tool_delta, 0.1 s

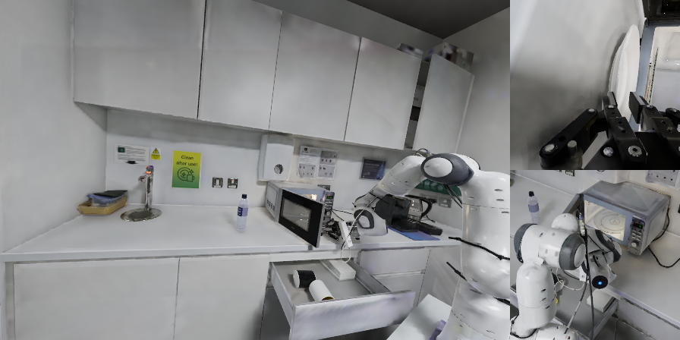R 495 441 1013, -66 42 62, -31 -91 29, 23. Camera 469, 1 10 100, 99 -11 0

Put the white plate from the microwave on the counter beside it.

R497501507502499501499
